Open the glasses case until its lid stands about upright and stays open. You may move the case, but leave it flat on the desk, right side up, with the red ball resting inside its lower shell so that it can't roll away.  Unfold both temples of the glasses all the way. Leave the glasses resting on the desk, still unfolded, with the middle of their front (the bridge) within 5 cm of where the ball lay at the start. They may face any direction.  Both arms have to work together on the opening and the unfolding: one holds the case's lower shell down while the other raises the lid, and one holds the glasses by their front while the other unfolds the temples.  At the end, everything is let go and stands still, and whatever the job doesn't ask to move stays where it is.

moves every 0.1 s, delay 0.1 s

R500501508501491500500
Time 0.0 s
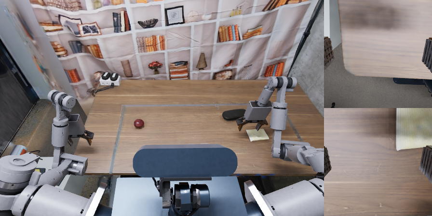C547 R612708401502600501600498501083e623678353 L397707380501600498600500504082e394685344

R498502513500482501500
R499503520500474501500
R499503526501469502500
R500503527501467502500
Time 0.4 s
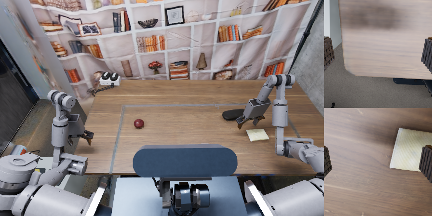C547 R613709411500600504593499536082e628674356 L397707380500600498600500504081e394685344

R500503526502467501500
R500503526502468501500
R500504527501467501500
R500504527501467501500
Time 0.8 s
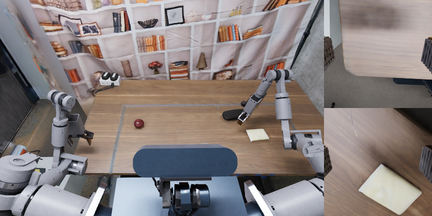C547 R613710422496600506569498573082e633668359 L397707380500600498600500504081e394685344

R500503526501468502500
R499503526501468502500
R499503527501467501500
R499502527501467501500
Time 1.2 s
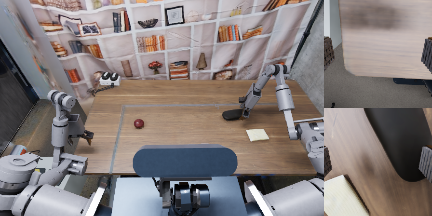C547 R613711434491599506525497597082e636658365 L397707380500600498600500504081e394685344

R498502527501468502500
R498502521501475502500
R498501515500482501500
R497500507500491500500
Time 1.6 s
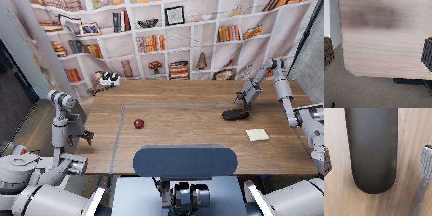C547 R613712446487599503479494598082e633647371 L397707380500600498600500504081e394685344

R496499500
R497501498
R498502498
R498502498
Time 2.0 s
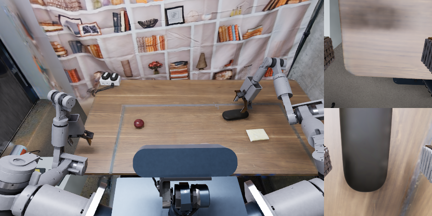C547 R613712447488599504478494597082e632644373 L397707380500600498600500504081e394685344

R498501498
R498500498
R499501499
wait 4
R496508497498501500500
R492517494497503500500
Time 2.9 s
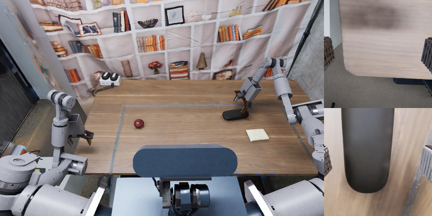C547 R612712446487599503478494597082e632645373 L397707380500600498600500504081e394685344

R490520492496503500500
R491520491496503500500
R495512495
R498504499
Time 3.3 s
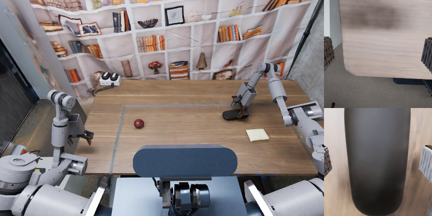C547 R608720443487599498482500598082e629647373 L397707380500600498600500504081e394685344

hold
hold
hold
R500502501
R500504502501501499500
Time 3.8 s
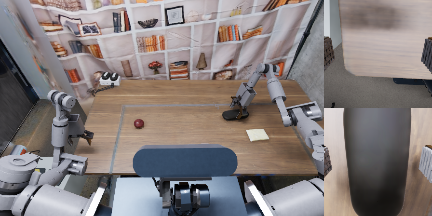C547 R609721443487599498483500599082e628648373 L397707380500600498600500504081e394685344

R500507501
R499509499
R499511499
R499511500
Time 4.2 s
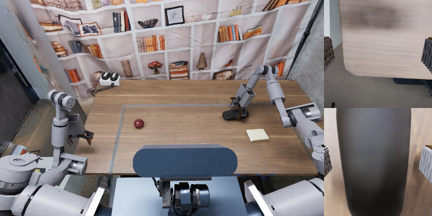C547 R609723443488599499484499599082e628649372 L397707380500600498600500504081e394685344

R498512499
R498513499
R499508499499500500495
R499503499500500500495
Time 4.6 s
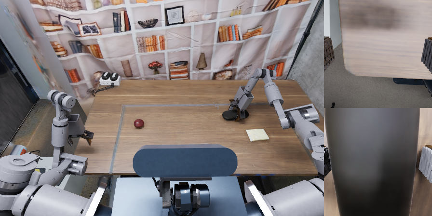C547 R608729443488599498484500599082e627650372 L397707380500600498600500504081e394685344

R499500500500500500495
R500500500500500500492
R500500500500500500492
R500500500500500500492
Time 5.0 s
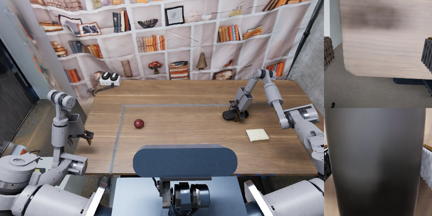C547 R608729443488599499484499599072e627651372 L397707380500600498600500504081e394685344

R500500500500500500492
R500500500500500500495
R500500500500500500495
R500500500500500500506
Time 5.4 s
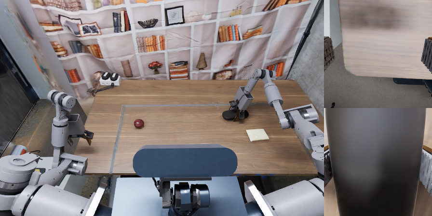C547 R608729443488599499484499599069e627651372 L397707380500600498600500504081e394685344

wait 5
R500487500500508500500 L513498510503507501495
R500474500500515500500 L527496520506515503495
R489471499500522500500 L544493525509523505489
R476470498501528500500 L554491526511527506493
R455483496501529500500 L561491525511528506491
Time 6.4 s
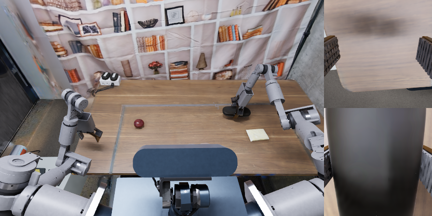C547 R605718443489599502512499599069e626652371 L410705388496600508598506479072e398684346

R440495493500528500500 L564491524511529505495e514489513
R431500491500528501500 L565491519512529505489e513489512
R430500491501528501500 L563491514512528506493
R429500491500528501500 L564493509512529506490
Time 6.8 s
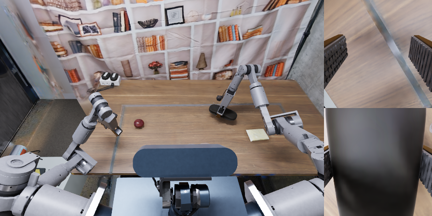C547 R578716439491599508559499581069e609659370 L441701398496595530576522439057e406680351

R429500491500528501500 L564493507512529506495
R429499491500528500500 L561494503511528506492
R429499490500528500500 L560495501512528506500e509487512
R429498490500528501500 L557497499512528506493e504487512
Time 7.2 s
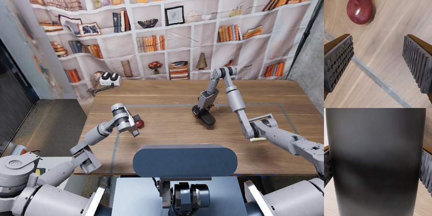C547 R553716436495599510586499551069e589661367 L465698401504590544547537420049e412677354

R429499490500528501500 L552497498512528507500
R446508492500520501500 L550498496512528506494
R462517493500513501500e479491496 L548500495512528506500
R483524496500507500500e497498499 L544500494511528506494
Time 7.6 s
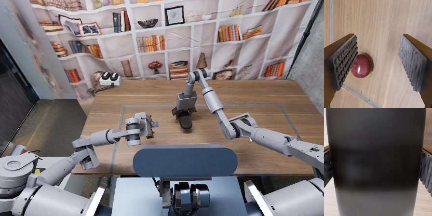C547 R527720432498599512599501515069e569657364 L490698399519581556502556418041e414672358

R496526499 L542500493511528506495
R501520500 L537503494512528506493
R501513499 L533505494512528506500
R501506499500500500514 L523513498508519504500
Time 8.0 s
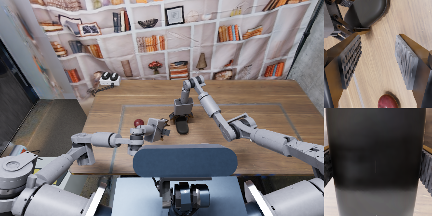C547 R526728432498599512599500514069e569657363 L506698397535574557468567433034e412669360

R500501500500500500512e508497505 L517519501504510502500
R500498500500500500510e509494507 L510527505502504502500
R503497501500500499505 L506532509
R501493501 L504528508
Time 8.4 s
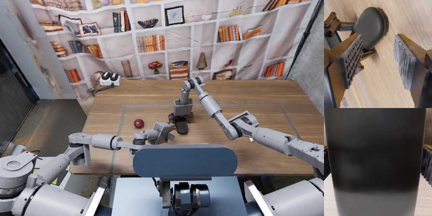C547 R525728432498599513599500514078e571657365 L513708399541572556457570442032e409670360

R500489501 L502521506
R500493500 L501511503
R500497500e504497503 L500504501
Re504498503
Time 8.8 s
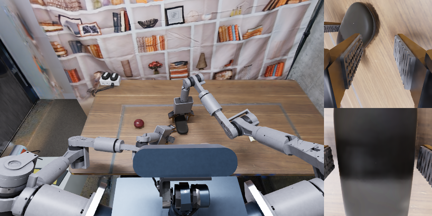C547 R525725432498599513599500514078e571656365 L514714400541572556457569442032e409672358

R502500501
hold
hold
hold
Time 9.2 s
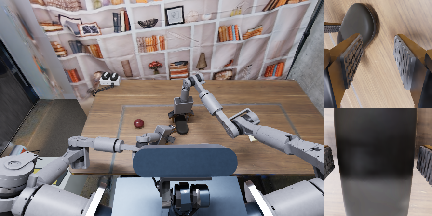C547 R525725432498599513599500514078e572655366 L514714400541572556457569442032e409672358

hold
R500499500 L503502503500500500495
R501497501 L507504506500500499495
R501498501500501500495 L507509508500500500490
R500499500500501500495 L507513509500500500490
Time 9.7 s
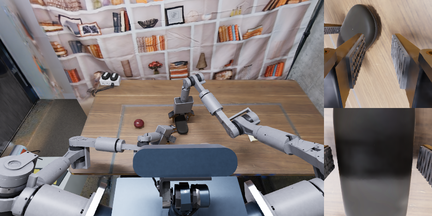C547 R526725432498599513599500514078e573655366 L515715402541572556458570442026e410672358

R500500500500500500495 L507515509500500500490
R500500500500500500490e506496505 L506516508500500500490
R500500500500500500490e507495505 L505514507500500500492
R502499501500500499490 L504513506500500500493e503497502
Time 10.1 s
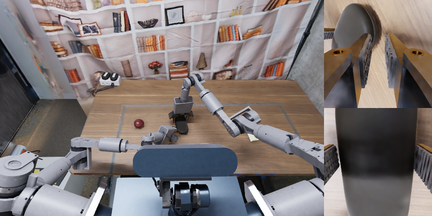C547 R525725432498599512599501513070e573654367 L518721406542571556458570442010e411672358

R500500500500500500490 L504510505500500500495e503495504
R499500500500500500495 L503506505
R500500499500500500495 L502503505
R500500499500500500495 L503502504
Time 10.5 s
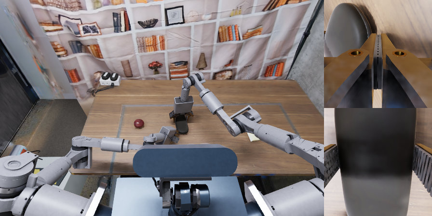C547 R526724432498599512599500514068e574654367 L520725408542571556458570443000e412672358

R500500500500500500505e506495505 L502501504
Re506495505 L502500502
hold
Le501496504
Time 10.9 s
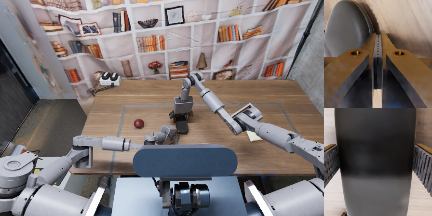C547 R526724432499599512599500514068e575653368 L521725409542572556458570442000e413671359

Le501496503
hold
hold
hold
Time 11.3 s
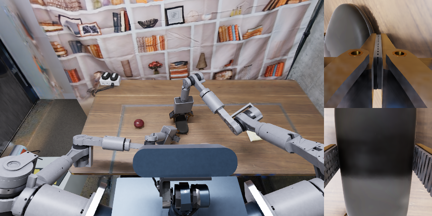C547 R526724432498599512599500514068e576653368 L521725409542572556457570443000e413671359

hold
R500499500500500504500 L500500501
R500497500499500509500 L501500502499500501500
R501496501498500514500
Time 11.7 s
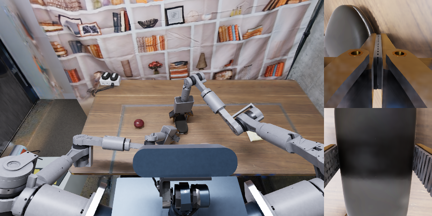C547 R525723432494599513599504515068e578655368 L521725409542572556457570442000e413670359

R502494500497500517500
R503494500497501519500
R504494501497501520500 L501500501
R505495500497501520500
